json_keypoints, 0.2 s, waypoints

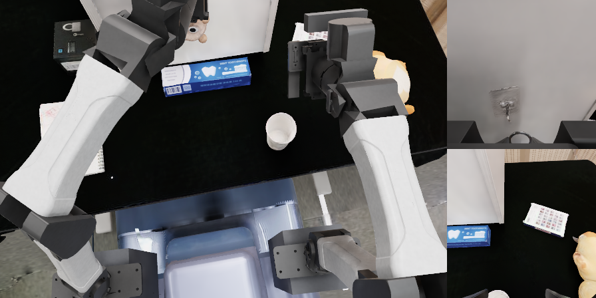R 333 -253 216, 73 -2 -69, -2 -100 1, 74. L 461 -33 348, 92 -20 -34, -22 -98 -1, 28. Camera 3 -48 830, 32 -2 -95, -11 -99 -2
{"right": {"points": [245.8, -250.6, 298.3, 333.7, -205.7, 215.4, 332.0, -299.7, 216.1]}, "left": {"points": [350.5, -8.1, 388.3, 455.6, -55.9, 347.7, 466.1, -9.3, 348.1]}}

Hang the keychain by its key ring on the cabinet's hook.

{"right": {"points": [245.7, -250.6, 298.1, 333.6, -205.7, 215.2, 331.9, -299.7, 215.8]}, "left": {"points": [349.4, -6.0, 392.4, 455.6, -52.1, 353.5, 465.2, -7.3, 353.8]}}
